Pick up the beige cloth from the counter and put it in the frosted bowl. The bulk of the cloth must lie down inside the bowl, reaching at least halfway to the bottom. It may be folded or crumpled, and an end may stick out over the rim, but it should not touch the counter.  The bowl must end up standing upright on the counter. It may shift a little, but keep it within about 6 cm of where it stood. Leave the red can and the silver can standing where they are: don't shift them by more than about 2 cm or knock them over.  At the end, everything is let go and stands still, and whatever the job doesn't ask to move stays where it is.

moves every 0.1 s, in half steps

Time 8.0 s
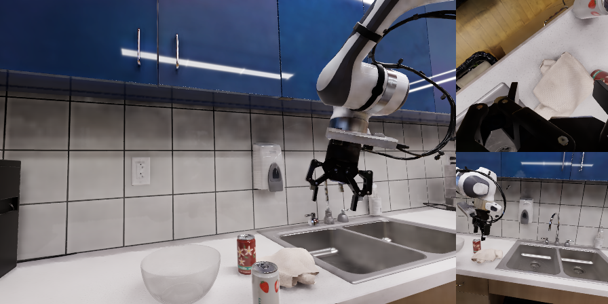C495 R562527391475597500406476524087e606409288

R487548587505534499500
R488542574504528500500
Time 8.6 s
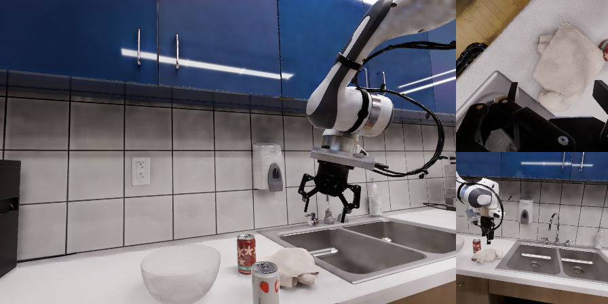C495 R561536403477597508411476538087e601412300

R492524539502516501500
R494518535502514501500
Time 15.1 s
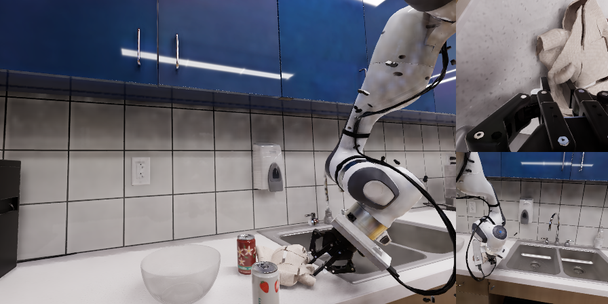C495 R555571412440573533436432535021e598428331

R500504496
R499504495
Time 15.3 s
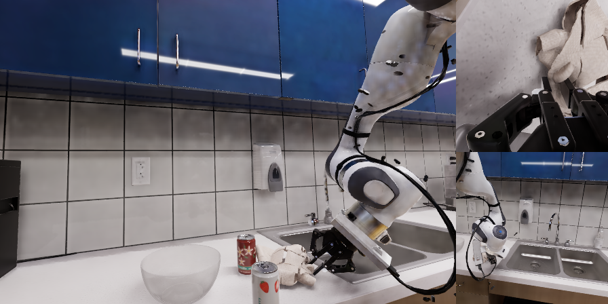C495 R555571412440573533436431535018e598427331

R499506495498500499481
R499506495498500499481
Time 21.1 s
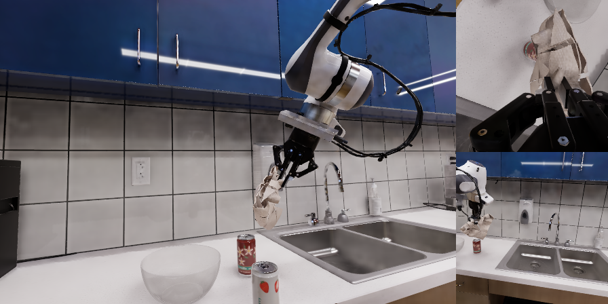C495 R534511406458588524423452541012e599410289

R414478476493500492490
R428482482494500494490
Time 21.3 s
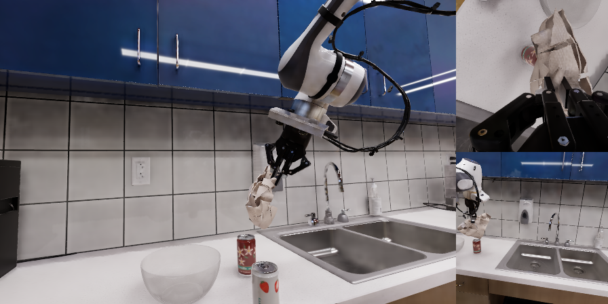C495 R528509404460589523422454541012e598410289

R422486483494500494490
R421490485492500493490
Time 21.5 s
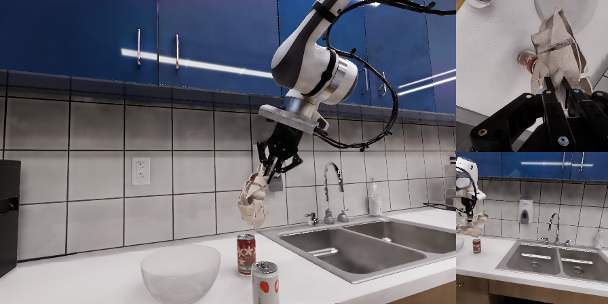C495 R523508402461590522421455542012e598410289

R409492482492500491490
R426494485492500493490
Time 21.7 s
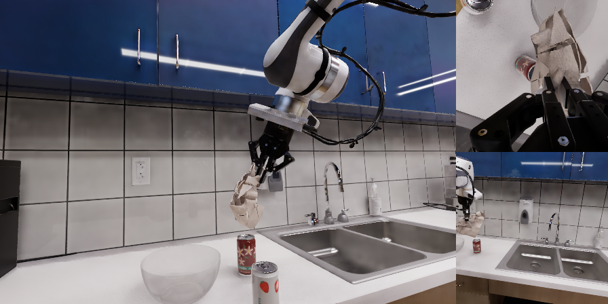C495 R518508401463591521420458542012e597410291

R421494485492502493490
R418496486492502493490
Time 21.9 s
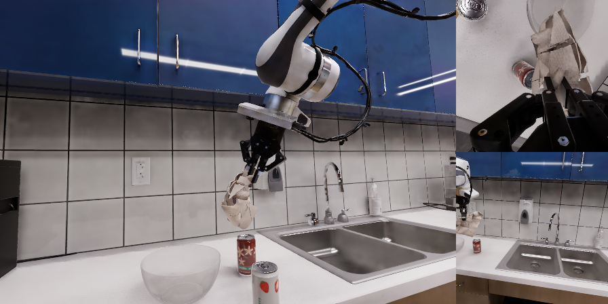C495 R513507400465592520419460543012e596411293

R406496483492502491490
R423498486492500493490
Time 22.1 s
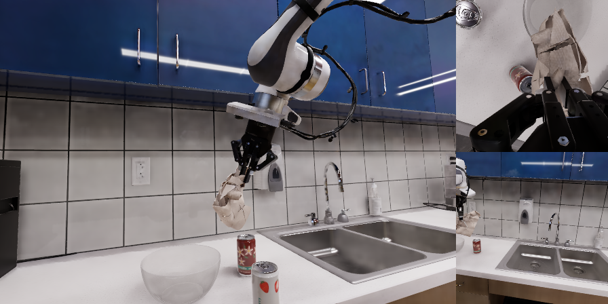C495 R507507398467593519418462544012e594411295

R418498486494500494490
R416500486493500496490
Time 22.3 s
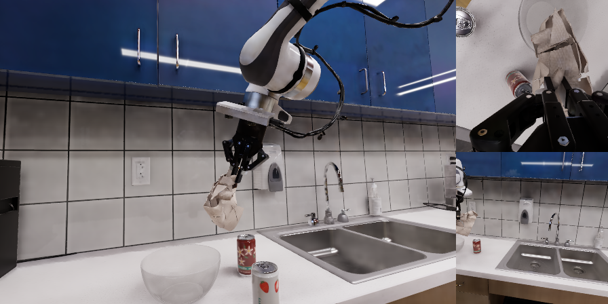C495 R502507397468593518418464544012e593412297

R404500482496500495490
R421500485
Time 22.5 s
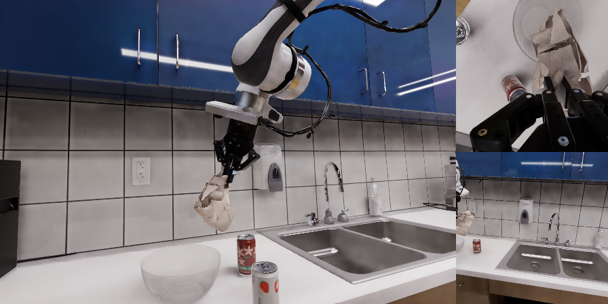C495 R496507396469593518417465544012e592413300

R418506483
R415512484
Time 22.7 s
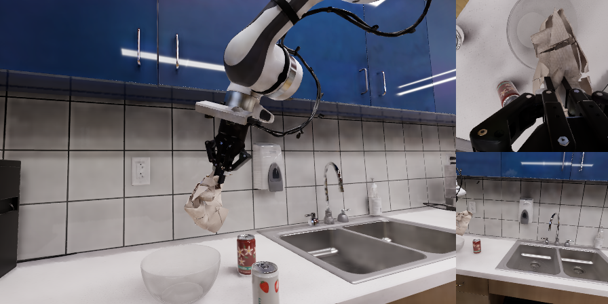C495 R491507395469594518417465544012e590414302

R410514483
R424514484
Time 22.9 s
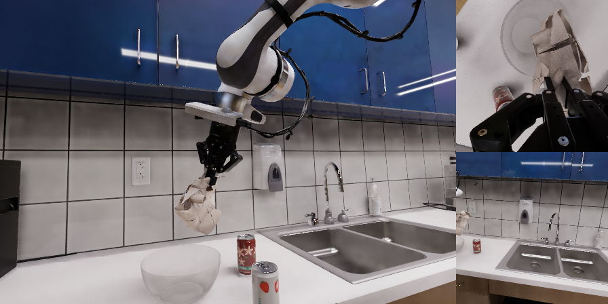C495 R485508394470594517417465544012e588415305

R434520487
R445524492
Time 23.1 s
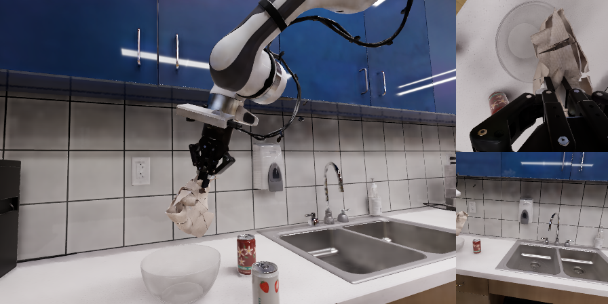C495 R481510393470594517417465544012e587416307

R451526493
R456526493
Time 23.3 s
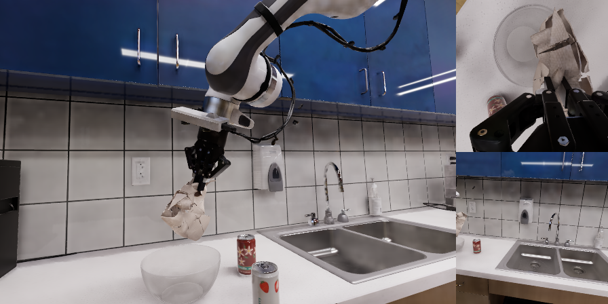C495 R478512392470594516417466544012e585417309

R460522493
R464518495
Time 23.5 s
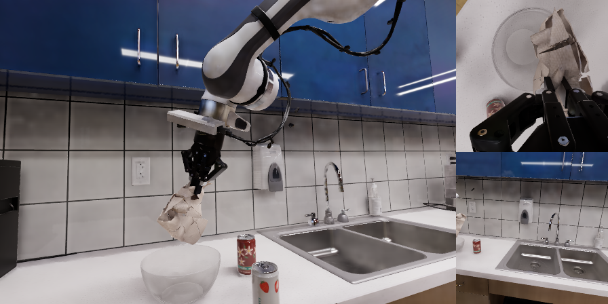C495 R477514392470594516417467544012e584418310

R467514497
R467512497
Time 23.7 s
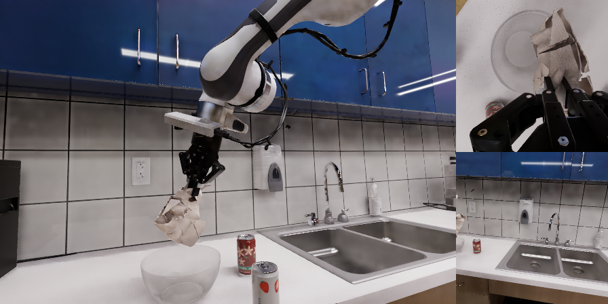C495 R475515391471594515417467545012e584419311

R469512498
R469512498
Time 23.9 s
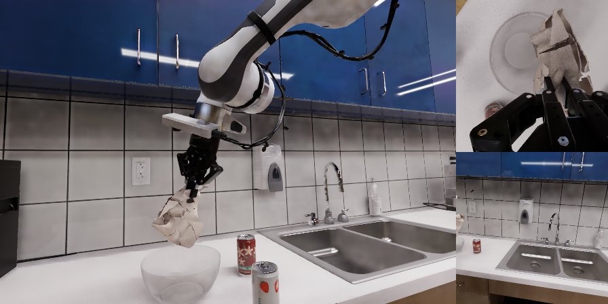C495 R474515391471594515417467545012e583419312

R473510499
R478506501
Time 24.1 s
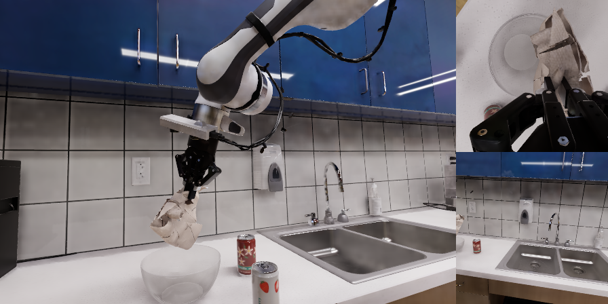C495 R473516391471594515417467545012e582420313

R482502503
R485500503
